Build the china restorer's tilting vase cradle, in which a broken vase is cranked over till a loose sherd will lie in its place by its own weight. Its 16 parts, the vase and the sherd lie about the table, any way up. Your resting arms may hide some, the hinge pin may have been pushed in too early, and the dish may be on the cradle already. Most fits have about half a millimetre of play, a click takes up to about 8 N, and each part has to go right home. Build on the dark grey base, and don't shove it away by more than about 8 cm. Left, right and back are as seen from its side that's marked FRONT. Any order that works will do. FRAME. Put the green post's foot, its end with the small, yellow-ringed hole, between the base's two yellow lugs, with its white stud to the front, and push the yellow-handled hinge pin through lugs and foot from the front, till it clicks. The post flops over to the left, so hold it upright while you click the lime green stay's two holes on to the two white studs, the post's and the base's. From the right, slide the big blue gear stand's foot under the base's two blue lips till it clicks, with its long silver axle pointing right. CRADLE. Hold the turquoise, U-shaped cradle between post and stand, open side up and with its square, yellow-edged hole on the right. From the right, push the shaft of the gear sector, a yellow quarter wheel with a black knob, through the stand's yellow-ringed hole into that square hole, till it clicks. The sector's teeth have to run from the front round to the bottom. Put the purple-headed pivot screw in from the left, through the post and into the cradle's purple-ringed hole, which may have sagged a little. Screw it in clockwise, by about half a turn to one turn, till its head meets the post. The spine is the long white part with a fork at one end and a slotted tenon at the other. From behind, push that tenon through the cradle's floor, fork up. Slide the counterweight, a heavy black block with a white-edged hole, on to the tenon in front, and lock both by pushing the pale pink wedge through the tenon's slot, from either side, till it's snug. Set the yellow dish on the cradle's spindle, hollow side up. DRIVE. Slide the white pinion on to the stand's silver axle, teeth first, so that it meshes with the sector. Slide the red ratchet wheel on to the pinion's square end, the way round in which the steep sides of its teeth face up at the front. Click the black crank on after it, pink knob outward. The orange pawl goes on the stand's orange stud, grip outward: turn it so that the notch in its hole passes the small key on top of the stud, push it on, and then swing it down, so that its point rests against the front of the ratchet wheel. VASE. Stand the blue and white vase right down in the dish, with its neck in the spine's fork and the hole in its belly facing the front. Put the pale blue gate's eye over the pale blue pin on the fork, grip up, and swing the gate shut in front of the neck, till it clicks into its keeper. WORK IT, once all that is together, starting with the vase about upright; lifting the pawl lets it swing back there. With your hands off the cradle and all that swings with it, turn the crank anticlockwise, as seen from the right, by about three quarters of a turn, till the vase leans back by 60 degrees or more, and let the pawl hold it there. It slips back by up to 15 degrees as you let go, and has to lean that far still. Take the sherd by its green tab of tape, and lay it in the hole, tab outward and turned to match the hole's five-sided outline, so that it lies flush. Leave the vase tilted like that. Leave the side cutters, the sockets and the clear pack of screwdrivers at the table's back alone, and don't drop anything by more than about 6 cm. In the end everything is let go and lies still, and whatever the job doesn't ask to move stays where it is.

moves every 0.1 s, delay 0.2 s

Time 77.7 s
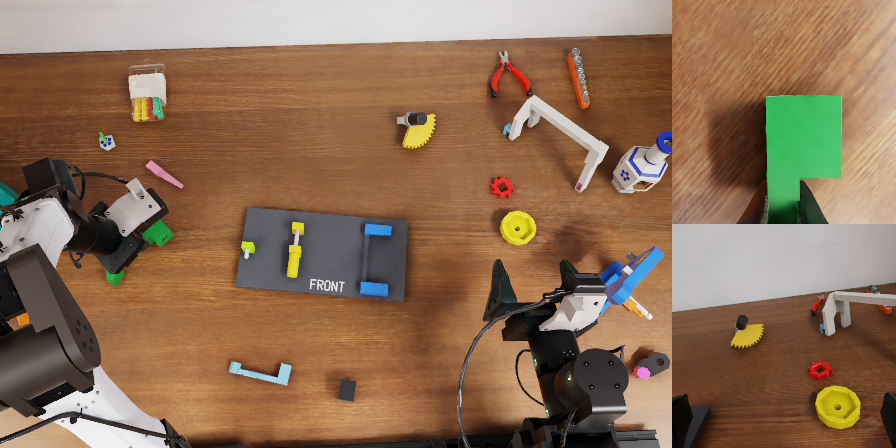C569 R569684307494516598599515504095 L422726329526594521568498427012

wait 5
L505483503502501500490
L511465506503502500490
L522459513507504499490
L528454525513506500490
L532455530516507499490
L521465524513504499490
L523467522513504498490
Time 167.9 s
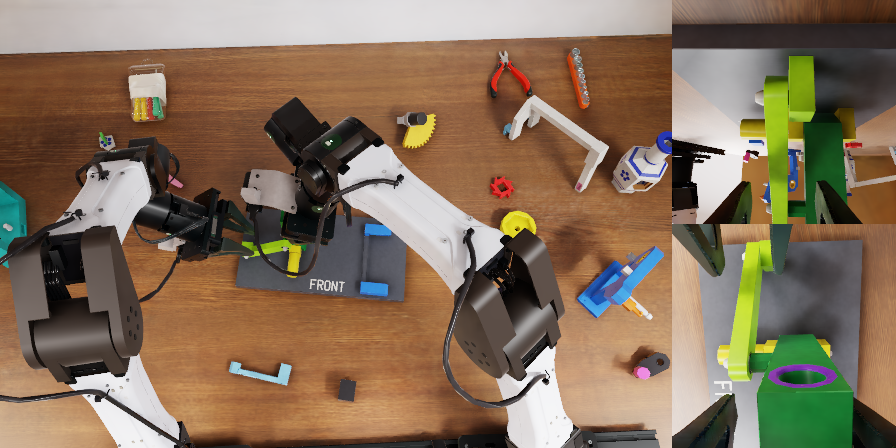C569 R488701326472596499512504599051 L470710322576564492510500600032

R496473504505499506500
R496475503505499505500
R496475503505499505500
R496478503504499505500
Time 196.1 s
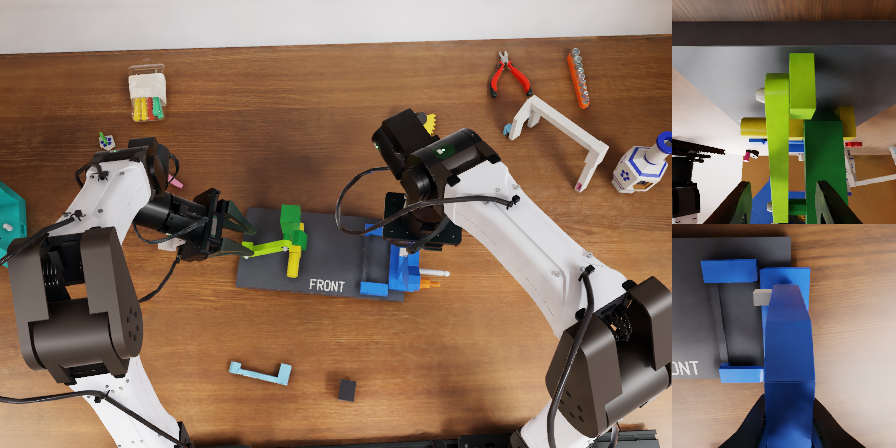C569 R531697319499600503599501489016 L470710322576564493510500600032

R498504496
R498504496
R498504496
R498504496
R498504496
R498504496
R498504496
R498504496
R498504496
R498504496
R498504496
R498504496
R498504496
R498504496
R498504496
R498504496
R498504496
R498504496
R498504496
R498504496
R498504496
R498504496
R498504496
R498504496
R498504496
R498504496
R498504496
R498504496
R498504496
R498504496
R498504496
R498504496
R498504496
R498504496
R498504496
R498504496
R498504496
R498504496
R496504496
R494504496
R495504496
R496504497
R496504497
R496504497
R496504497
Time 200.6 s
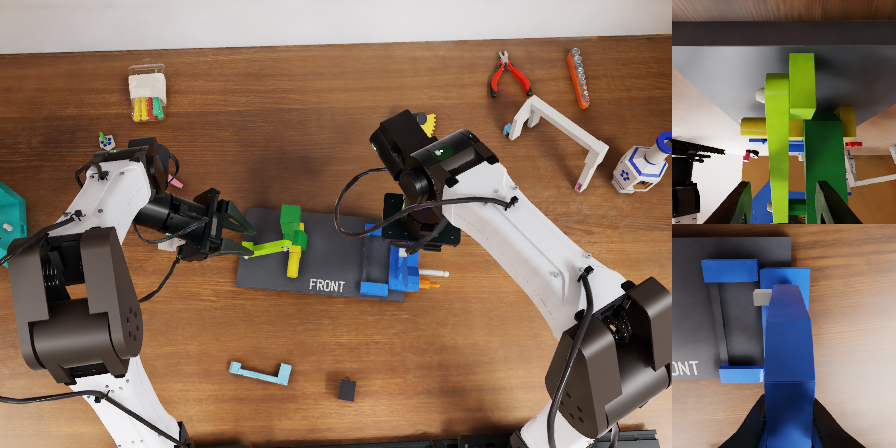C569 R530697319500600503599500489016 L470710322576564493510500600032

R496504497
R496504497
R496504497
R496504497
R496504497
R496504497
R496504497
R496504497
R495504497
R494504497
R494504497
R494504497
R494504497
R494504497
R494504497
R494504497
R494504497
R495504497
R494504497
R494504497
R494504497
R494504497
R494504497
R495504497
R495504497
R495504497
R495504497
R495504497
R495504497
R495504497
R495504497
R495504497
R495504497
R495504497
R495504497
R495504497
R495504497
R495504497
R494504497
R494504497
R494504497
R494504497
R494504497
R494504497
R494504497
R494504497
R495504497
R494504497
R494504497
R494504497
R494504497
R495504497
R494504498
R494504497
R494504497
R494504497
R494504497
R494504497
R494504497
R494504497
R494504498
R494504497
R494504497
R494504497
R494504498
R494504497
R494504497
R494504497
R494504497
R494504497
R494504498
R494504498
R494504498
R494504498
R494504497
R494504498
R494504498
R494504498
R494504498
R494504498
R493504498
R494504498
R494504498
R493504498
R493504498
R493504498
R493504498
R493504498
R493504498
R493504498
R493504498
R493504498
R493504498
R493504498
R493504498
R493504498
R493504498
R493504498
R493504498
R493504498
R493504498
R493504498
R493504498
R493505498
R493504498
R493504498
R493504498
R493504498
R493504498
R493504498
R493504498
R493504498
R493504498
R493504498
R492504498
R492504498
R492504498
R493504498
R493504498
R492504498
R492504498
R493504498
R493505498
R493505498
R493504498
R493504498
R492504498
R492504498
R495503498498500501490
R498502499
R501501499499500500490
R503501500500500500490
R504500500
R504500500
R503501500
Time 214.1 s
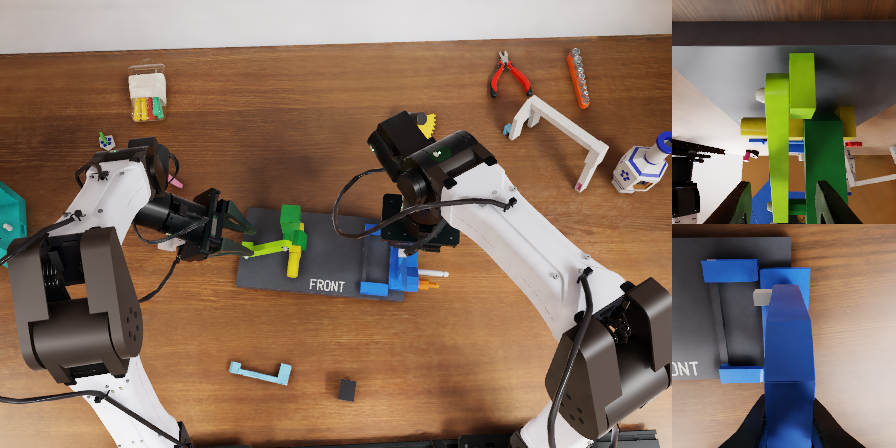C569 R530697318501600504599500489016 L470710322576564493510500600032

R502501499
R502501499
R502501499
R502501499
R502501500
R502501499
R502500499
R502501499
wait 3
R502500500498500501490
R502500501496500501490
R502499501497500501490
R500499502
R499499502
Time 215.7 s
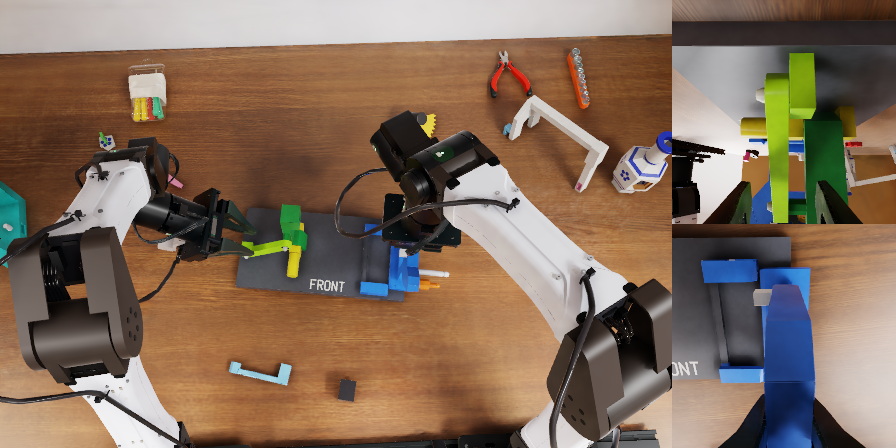C569 R530697319500600504599501489016 L470710322576564493510500600032

R499499502
R500499502
R499499502
R500499501
R500498501
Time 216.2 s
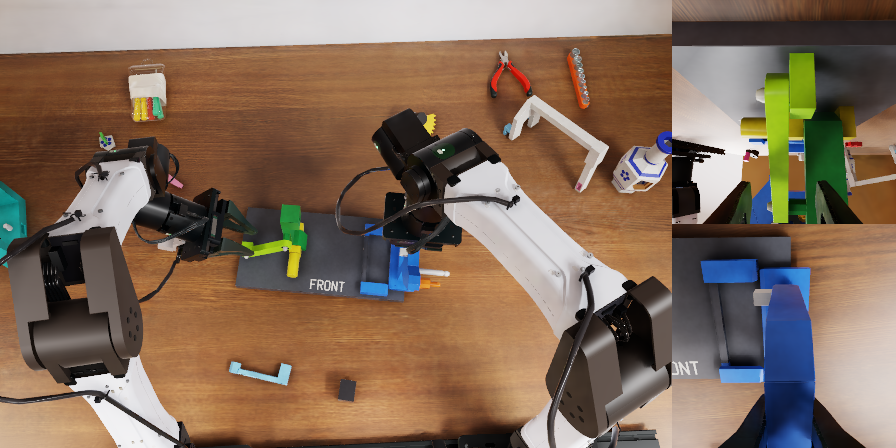C569 R531697319499600502599501489016 L470710322576564493510500600032

hold
hold
hold
hold
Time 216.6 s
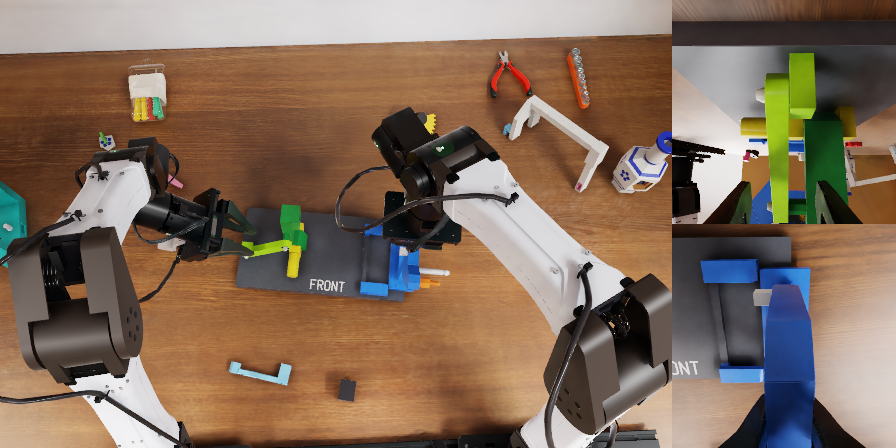C569 R530697319499600502599501489016 L470710322576564493510500600032

hold
hold
R499498501
R499498501
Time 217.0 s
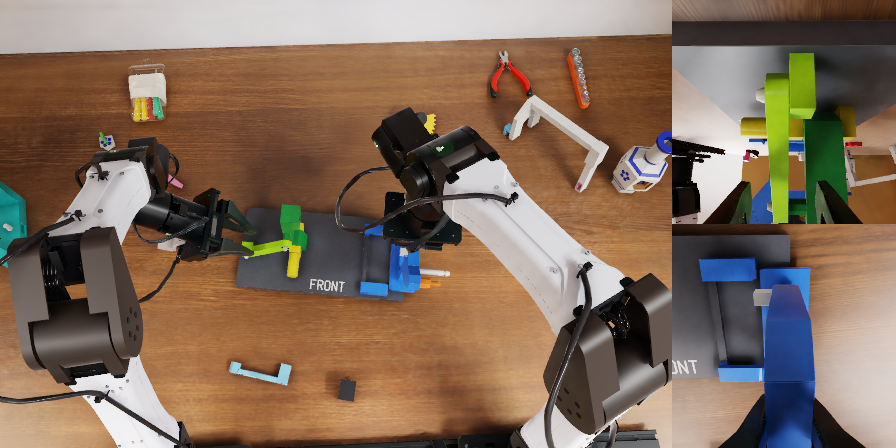C569 R531697319500600501599500489016 L470710322576564493510500600032

R497498501
R495498501501499501490
R493499501
R493498501
R492498502
R491498502
R490498501
R489498501
R488498500
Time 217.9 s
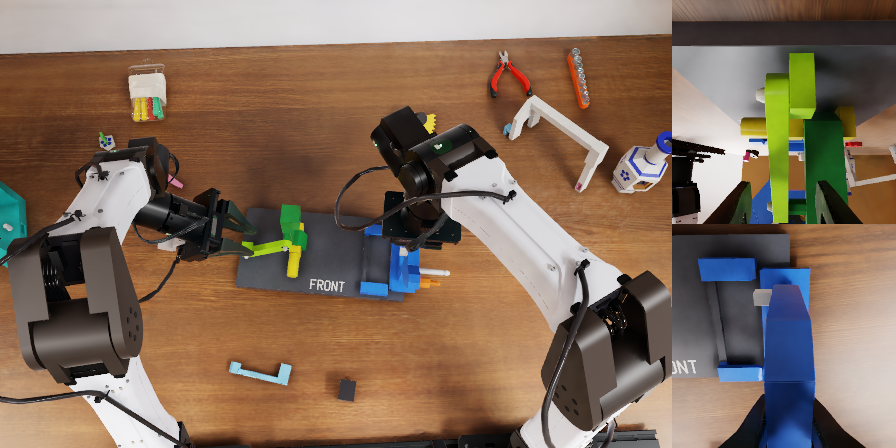C569 R530697319500600500599500489016 L470710322576564493510500600032

R487498500
R487498500
R487498500
R489498500
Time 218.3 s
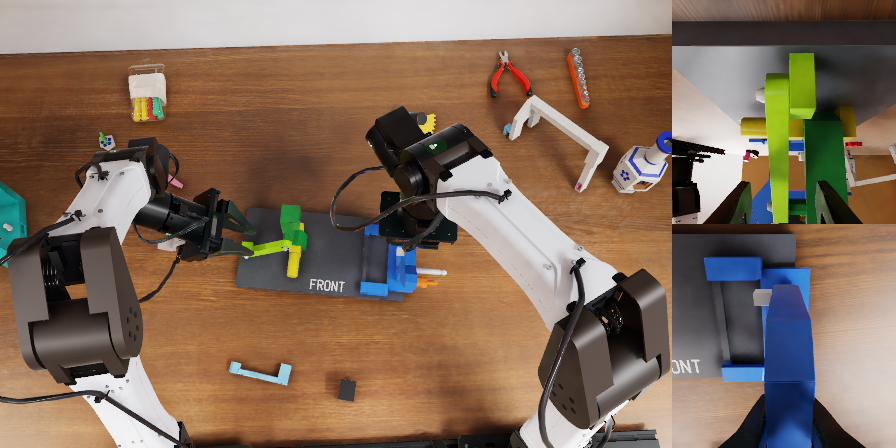C569 R529697319500600501600500490016 L470710322576564493510500600032

R491498500
R492499500
R492499500
R493499500
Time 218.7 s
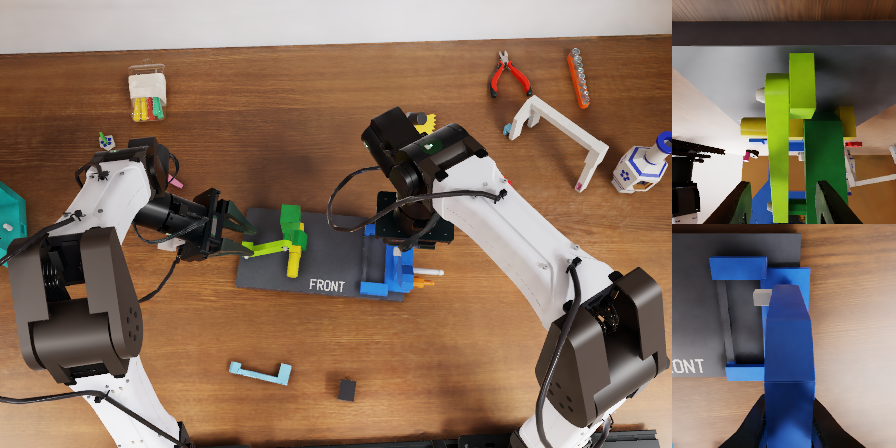C569 R528697319501600501600499490016 L470710322576564493510500600032

R494499500
R495499500
R495499500
R495499500
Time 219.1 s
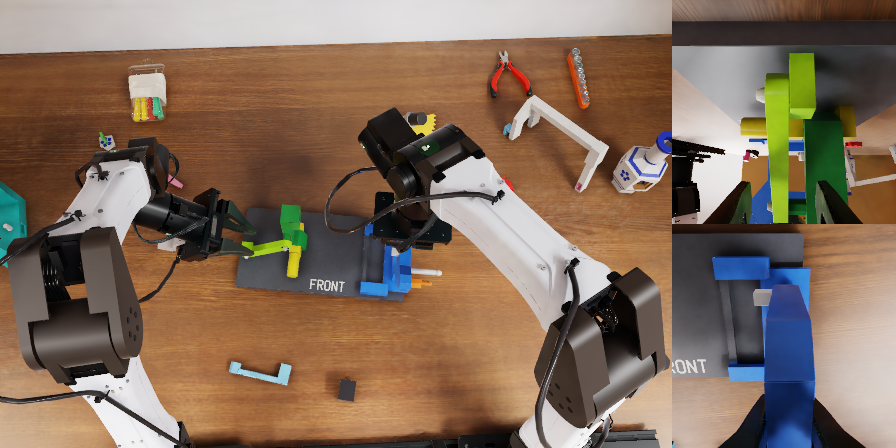C569 R528697319501600501599499490016 L470710322576564493510500600032

R496499500
R496499500
R496499500
R496499500
R496499500
R496499500
R497499500
R497499500
R497499500
R497499500
R497499500
R497499500
R497499500
R498499500
R497499500
R497499500
R498499500
R494499500
R491499501
R488500501
R494500500
R494500500
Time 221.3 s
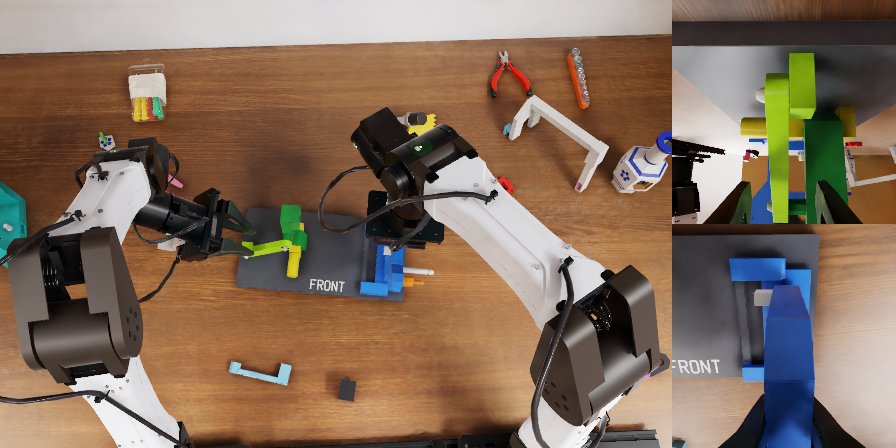C569 R524697319499600502599501490016 L470710322576564493510500600032

R493500500
R493499500499500500490
R493499500499500501490
R493498499499500503490
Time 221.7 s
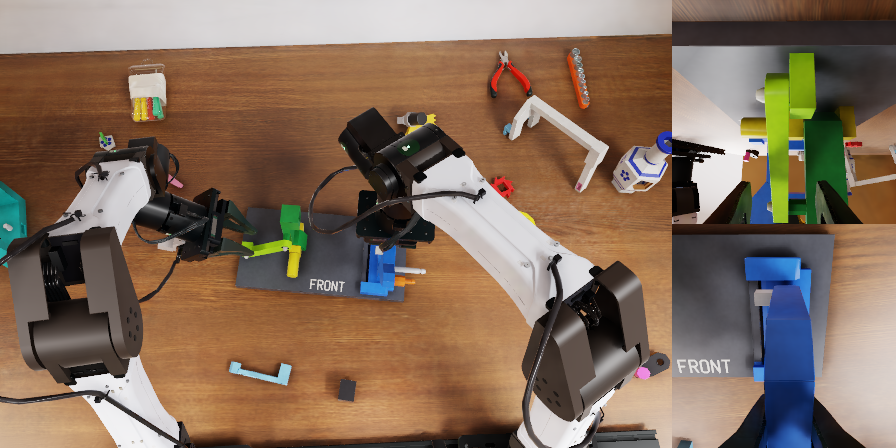C569 R521697319499600502600501490016 L470710322576564493510500600032

R491497499499499504490
R491497498499499505490
R488497498499499506490
R485496498499499507490
R484496498499499508490
R485496497499499507490
R485496497499499507490
R485496497499499507490
R485496498499499508490
R485496498499499508490
R485496497499499508490
R485496497499499508490
R485496497499499508490
R485496497499499507490
R485496497499499507490
R485496497499499508490
R485496498499499508490
R485496497499499508490
R485496497499499508490
R485496497498499508490
R491498498499499505490
R496499500500500502490
R495499500500500502524
R495499500500499503524
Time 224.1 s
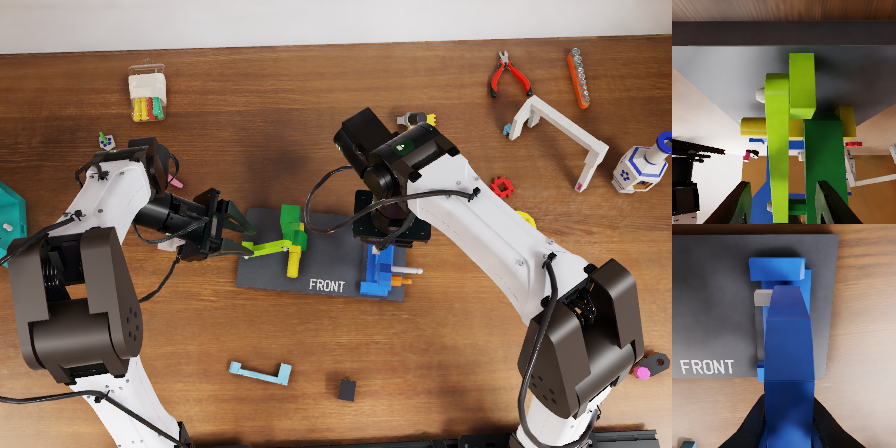C569 R521697320500600502599500490016 L470710322576564493510500600032

R499499499500499501515
R507501499
R507501499
R507501499
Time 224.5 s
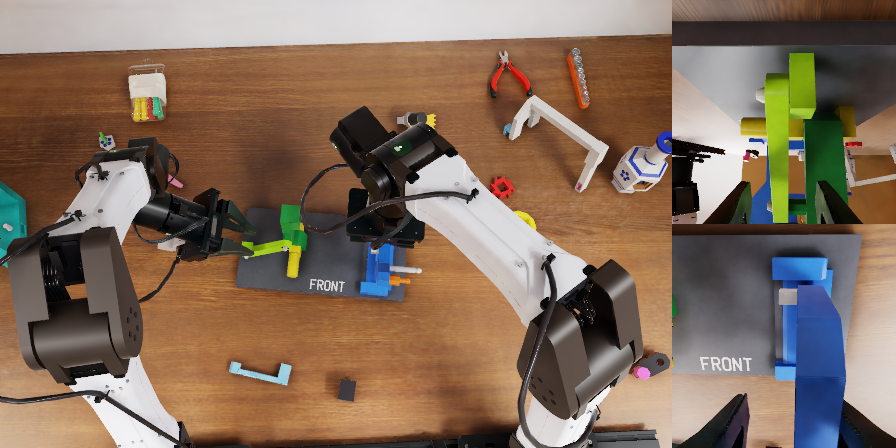C569 R518696320495600502599505490039 L470710322576564493510500600032

R507497499
R508493499
R508488499
R508484500500500497500
R510477501501500496500
R511472503502500495500
R511481505503500495500
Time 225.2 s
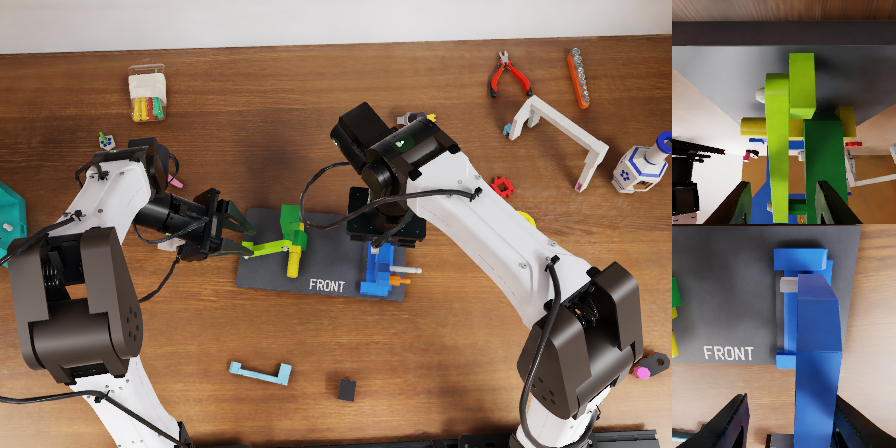C569 R517693319494600500599505490039 L470710322576564493510500600032

R513492505503500494500
R520504502501501491500
R522505503501502490500
R523505503501502489500
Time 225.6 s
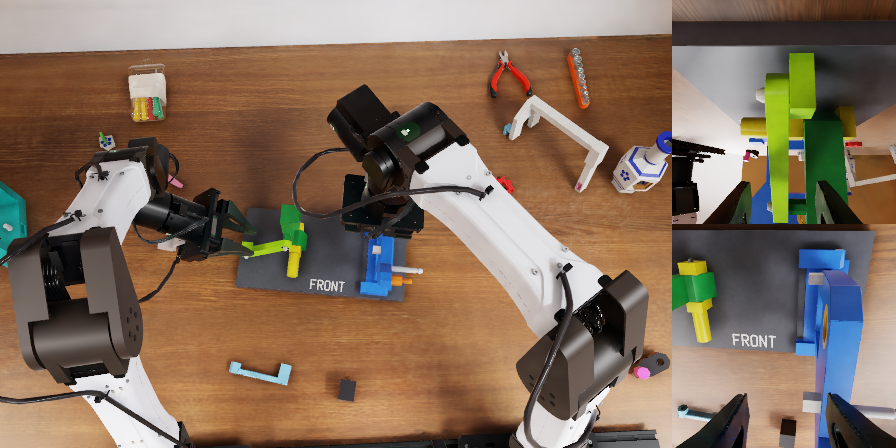C569 R514685319489599501599511491039 L470710322576564493510500600032

R524505503501502489500
R521505505503501490500
R518504506503501492500
R515504504502501493500
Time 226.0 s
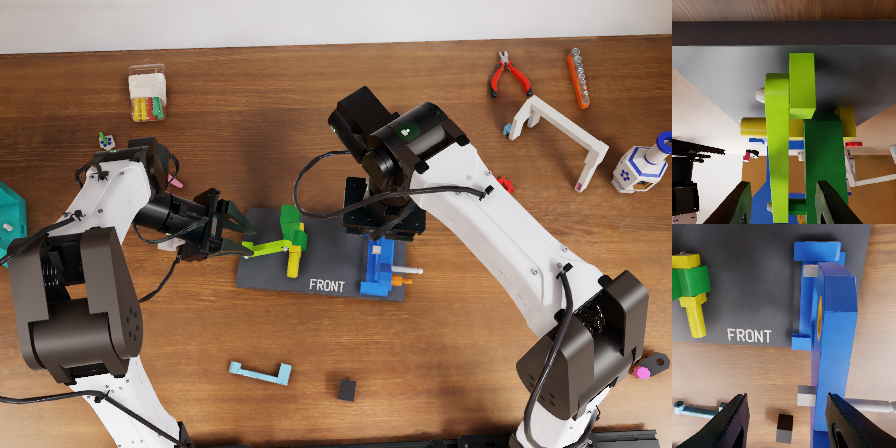C569 R515686318491600500599509491039 L470710322576564493510500600032

R512504502501501494500
R509504501500500496500
R505504499
R502503499
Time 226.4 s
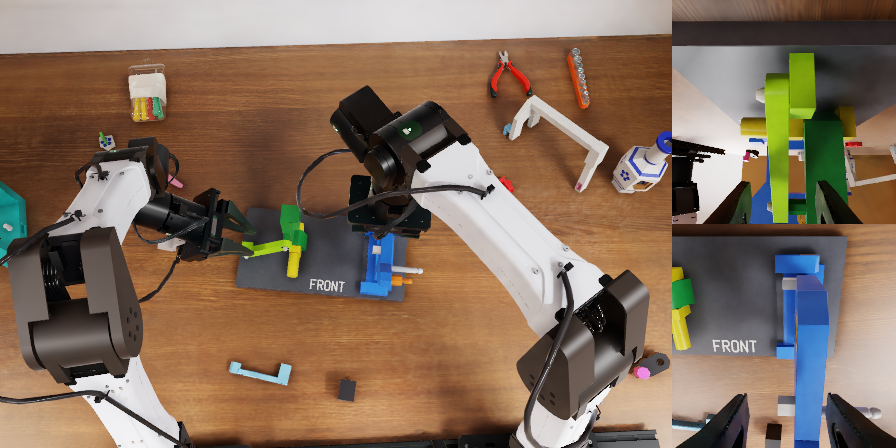C569 R518686320496600503599504490039 L470710322576564493510500600032

hold
hold
hold
L486494501500500504508
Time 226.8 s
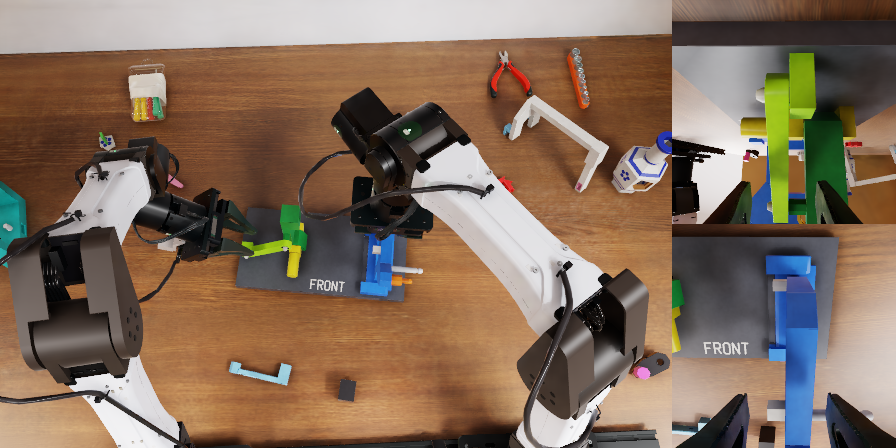C569 R519687320498600503600502491039 L470710322576564493510500600032

L472488502500501509508
L466486506502501511500
L462490509504503518500
L461494505503504523500
L457497504502504527500
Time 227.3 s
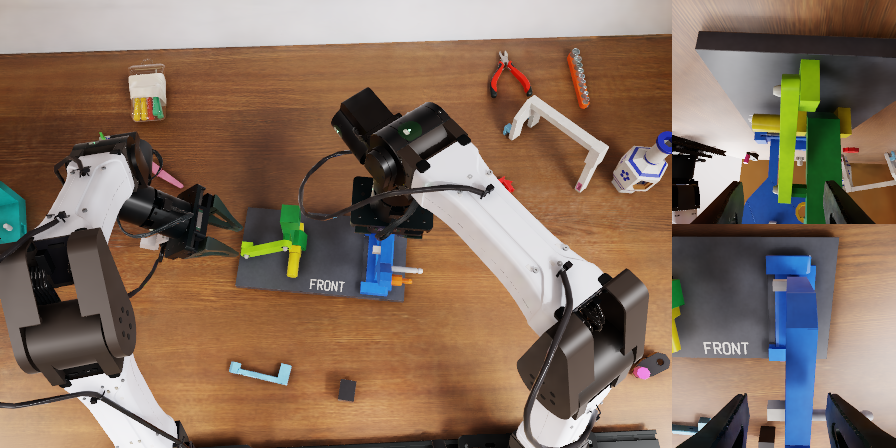C569 R519687320498600503600502491039 L464707322573568491508504600040

L453499503502503529500
L449500503502502531500
L448500502501501532500
L446500503501499532500
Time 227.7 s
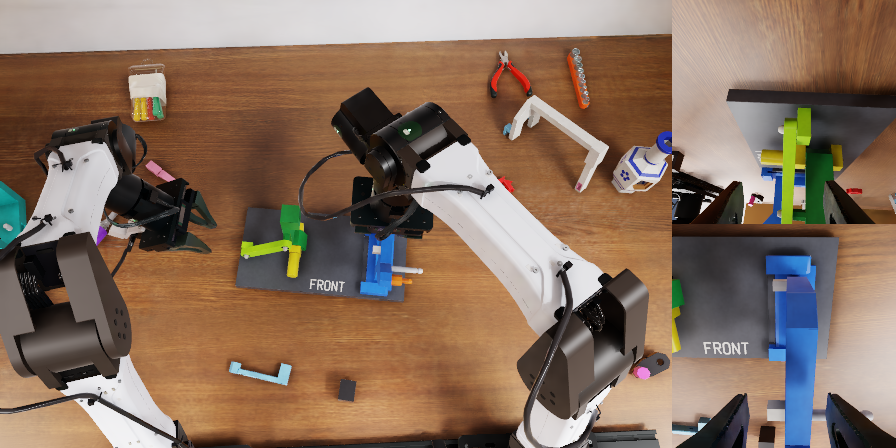C569 R519687320498600502600502491039 L453707323555583489511506599040

L444500504501499532500
L442499506502498533500
L441497507502497533500
L441495507503496534500
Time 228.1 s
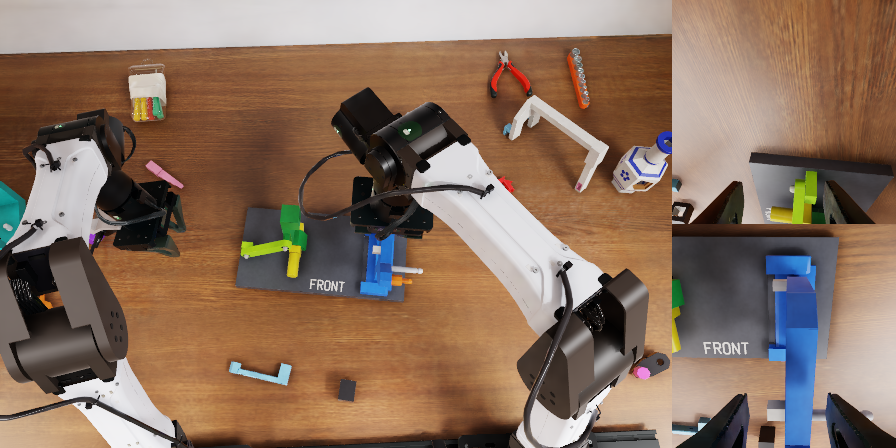C569 R519687320498600502600502491039 L440709322531594487509511599040

L440493508503496534500
L440490506503495534500
L440488505502495533500
L440487504502494533500
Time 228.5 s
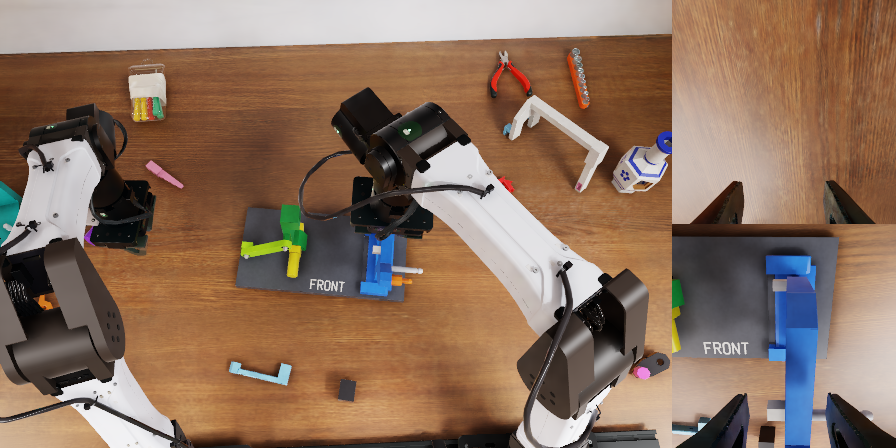C569 R519687320498600502600502491039 L425711323504599487504512599040

L441486503502494533500
L442487502501493534500
L444488499500493533500
L446491496499492533500
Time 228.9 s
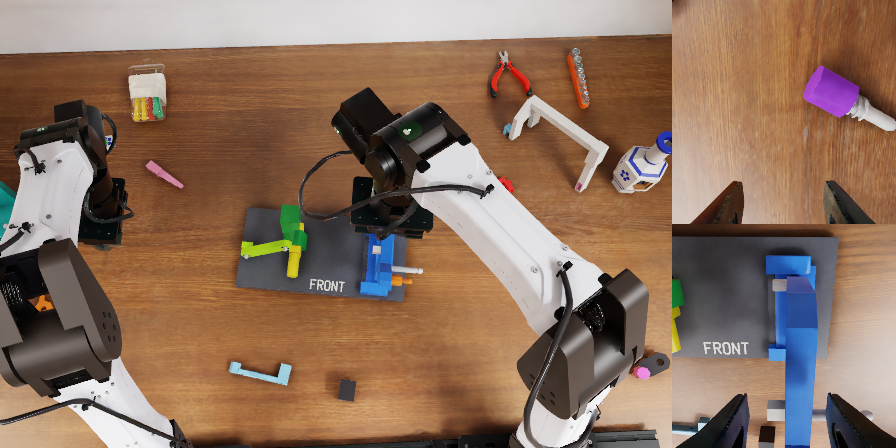C569 R519687320498600502600502491039 L410710325477597489496510599040

L448495493498492533500
L451501488496491532500
L455505486495491530500
L466507485494493523500
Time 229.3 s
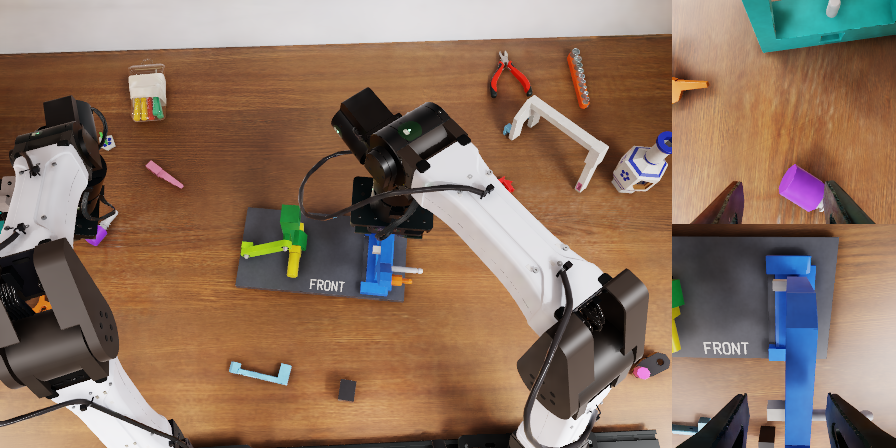C569 R519687320498600502600502491039 L396707328450586492488502599040

L472508484494494518500
L475508486494495514500
L477509487495496512500
L480511487494497510500
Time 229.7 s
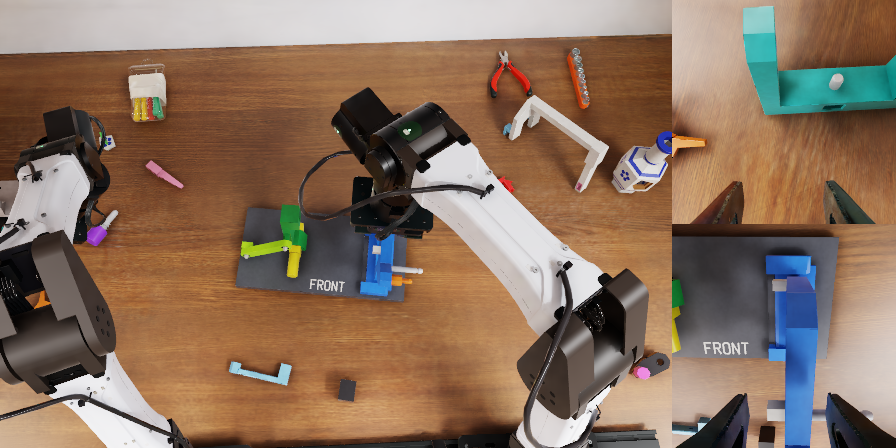C569 R519687320498600502600502491039 L387708326435575488481499598040

L484510488494498508500
L486509489493498507500
L487509489493499507500
L487510490494499507500
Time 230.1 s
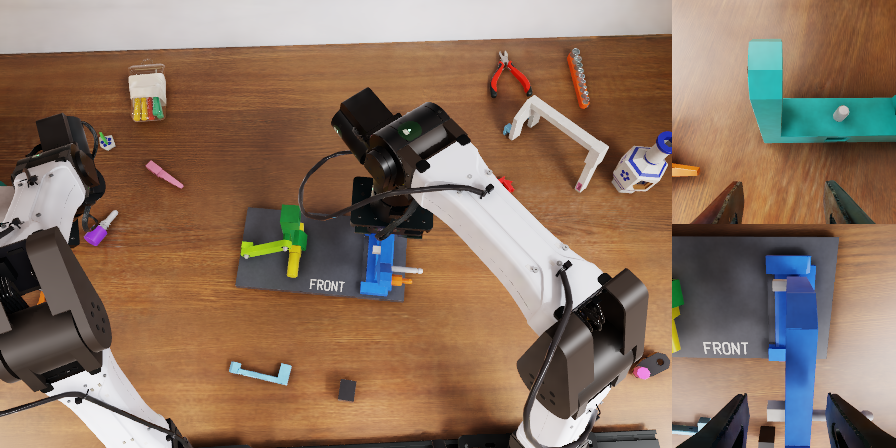C569 R519687320498600502600502491039 L382710325431571487478497598040

L488510489493499507500
L490509489493499506500
L493508490493499505500
L494506491494499504500
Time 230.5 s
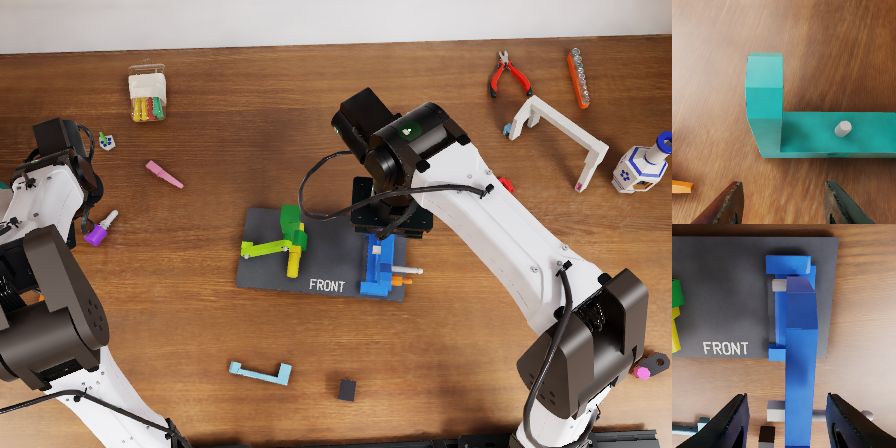C569 R519687320498600502600502491039 L379711324428568486477496597040

L495506491494499504500
L495506492494500503500
L495506492494500503500
L496505493495500503500
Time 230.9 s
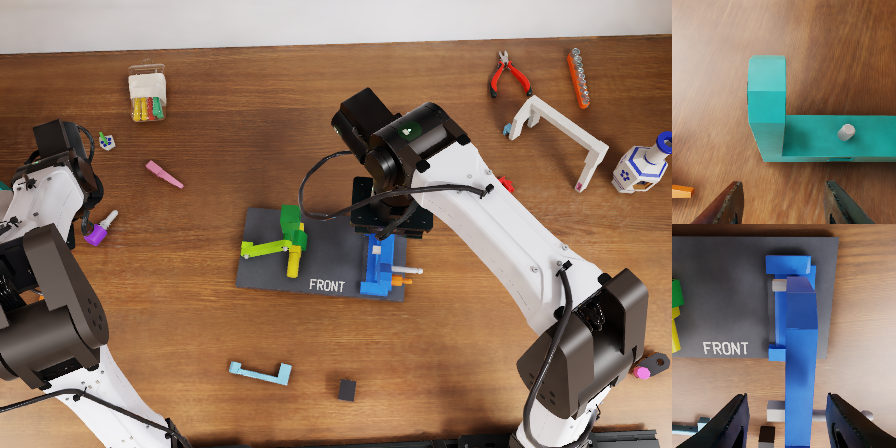C569 R519687320498600502600502491039 L379711324428567486477497597040

L498502495497500502500
L499500498
hold
hold
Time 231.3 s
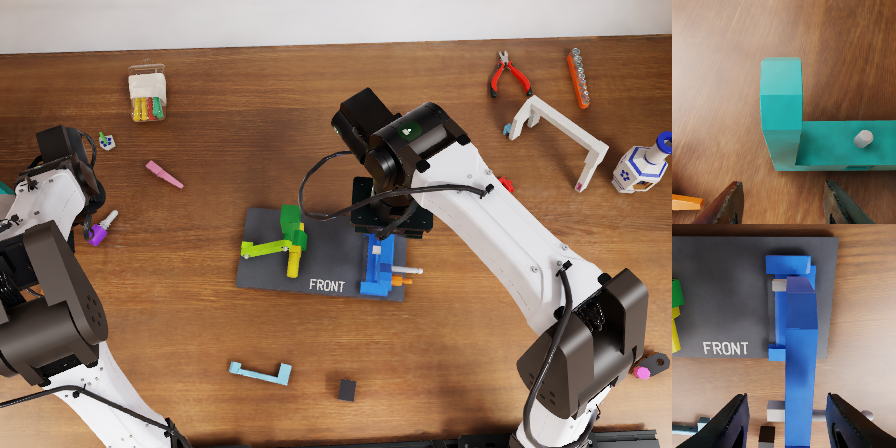C569 R519687320498600502600502491039 L378713322426565482477501597040

hold
hold
L495504499
L491508498501499500500
L489511496
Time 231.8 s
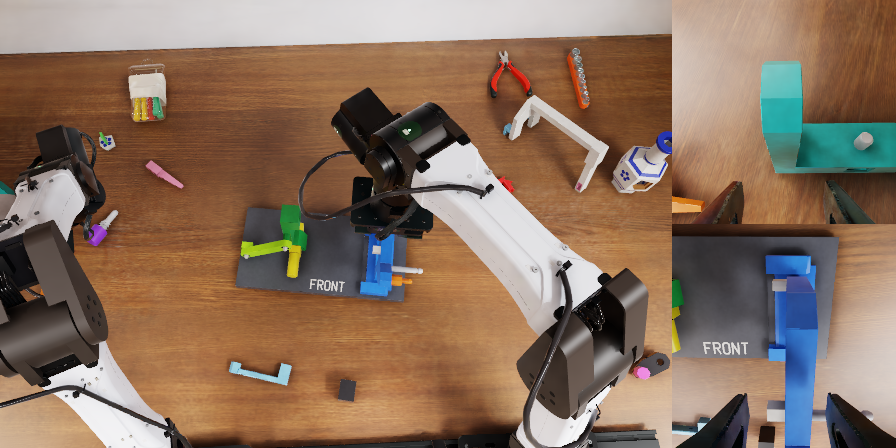C569 R519687320498600502600502491039 L377712322426565483477500597040

L491512495
L493510497
L494509498
L497507499
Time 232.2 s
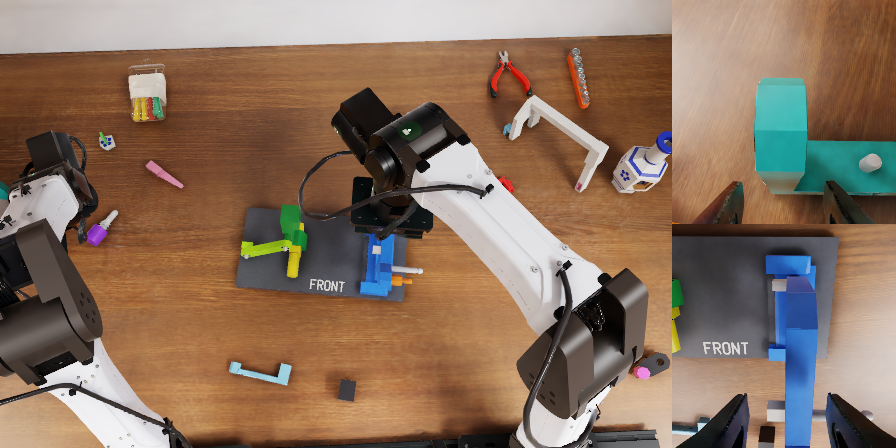C569 R519687320498600502600502491039 L374715321425564482476499597040

L497507498
L497507499
L496508498
L496508498
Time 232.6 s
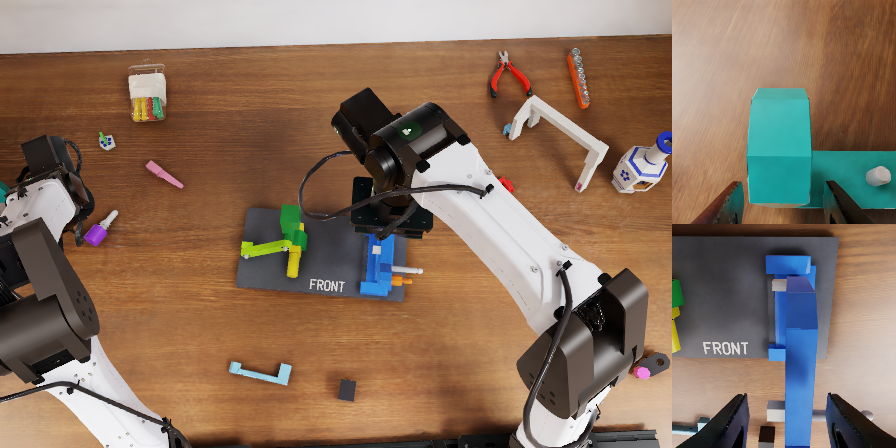C569 R519687320498600502600502491039 L372717321425564482476499597040

L497508499
L498507500
L500506500
L502504500
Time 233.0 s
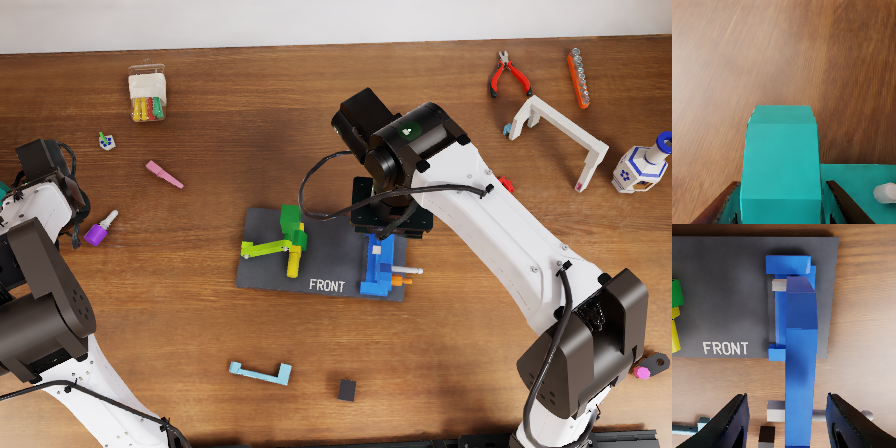C569 R519687320498600502600502491039 L370718320425563482476499597040

L502504501
L502503501
L502503502
L502503501
L502502501
L501502501
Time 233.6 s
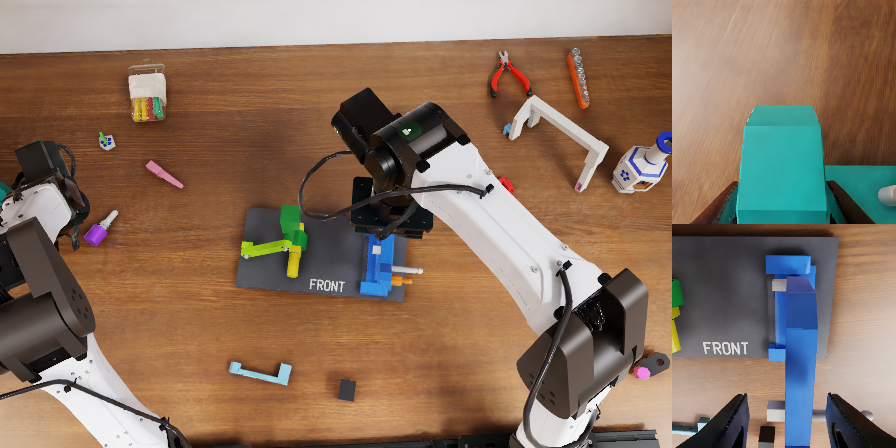C569 R519687320498600502600502491039 L369719320425564482476500597040

hold
hold
hold
L500500500500500501460
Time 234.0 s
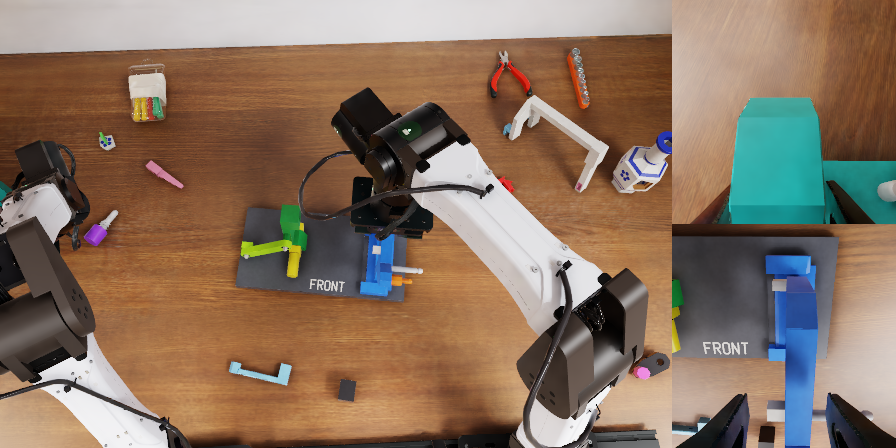C569 R519687320498600502600502491039 L370719320426565482477500597040

L500500500500500501460
L500500500499500500486
L500500500499500500486
L500499500500500500486
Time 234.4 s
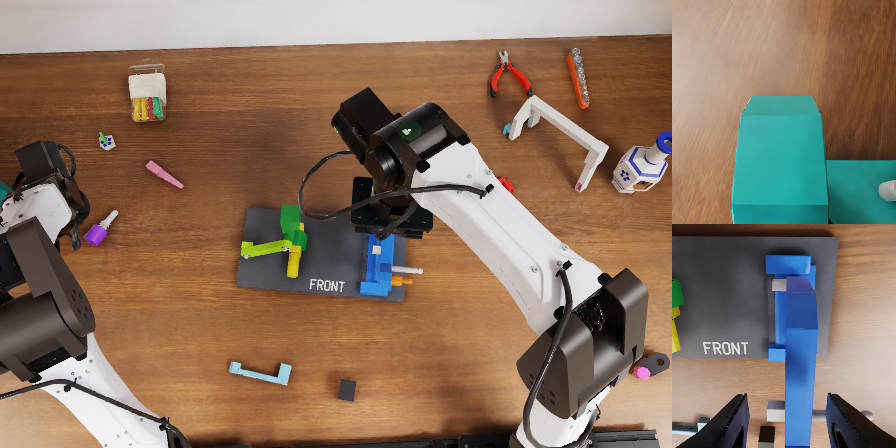C569 R519687320498600502600502491039 L370719320426565482477500597014

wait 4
R507488503502500506500
R514476506504501511500
R525474504506500517500
R530473500509498521500
R530477494512495523500
R527483490512494523500
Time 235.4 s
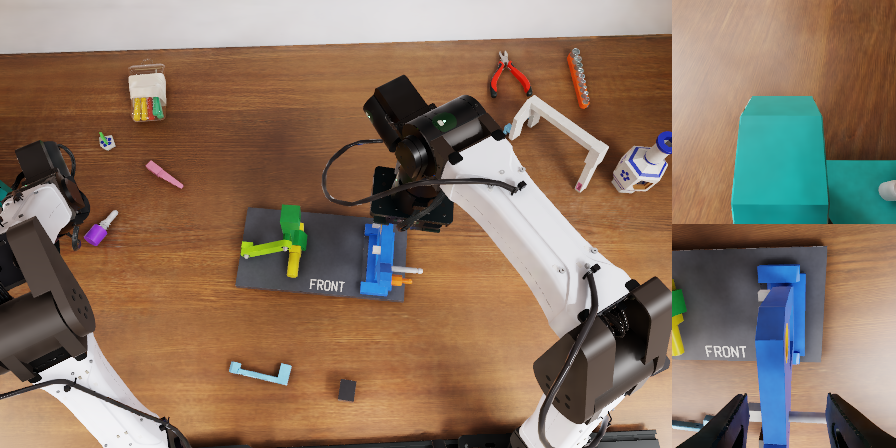C569 R526684322488599504598512487039 L370719320426565482477500597014

R524488486513492521500
R522491485515491520500
R519492484518491519500
R517493483520491518500
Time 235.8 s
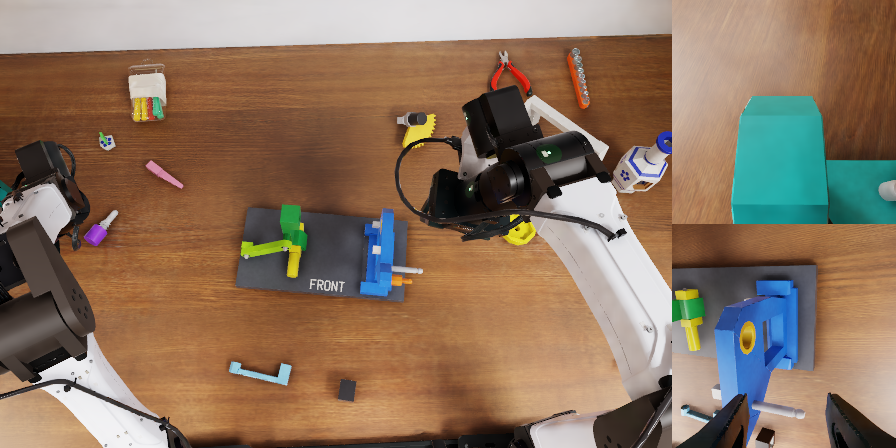C569 R538681321467593517593535490039 L370719320426565482477500597014

R515495482521491515500
R513496481522490514500
R510499481523491511500
R508500482524491510500
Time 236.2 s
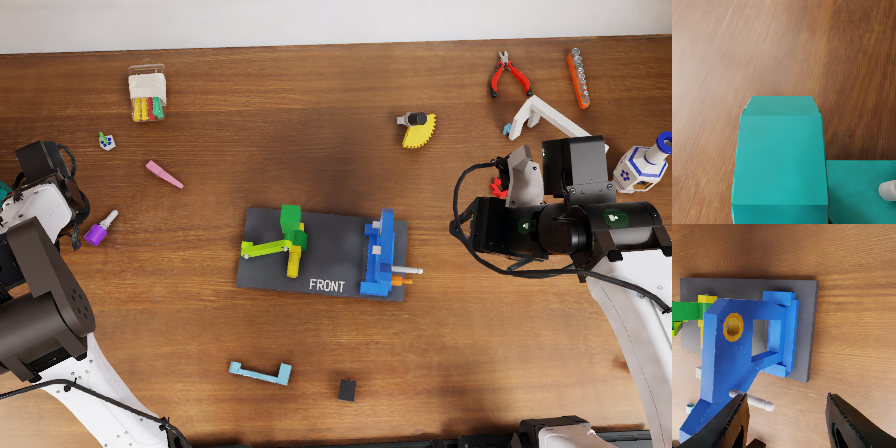C569 R547681317452582533586550501039 L370719320426565482477500597014

R505502482524491508500
R503502485522492506500
R500501487519492504500
R495501492515493503500
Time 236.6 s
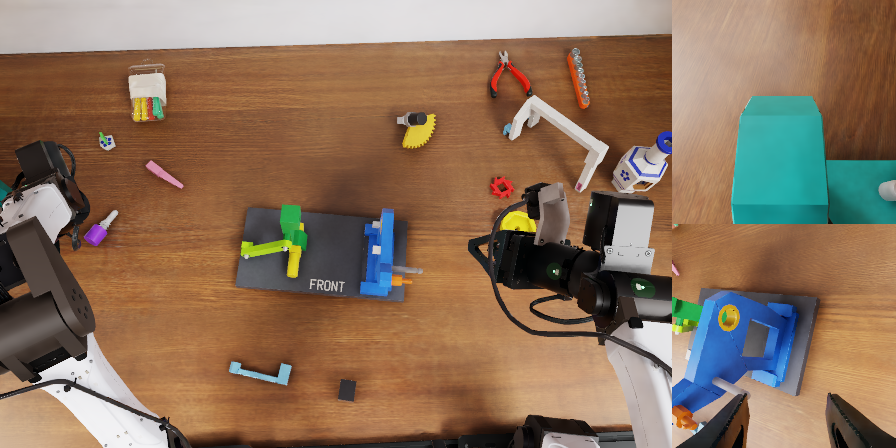C569 R552683312445567549582555516039 L370719320426565482477500597014

R492502496512494502500
R491504498509495502500
R492504498508496502500
R492504498507497502500
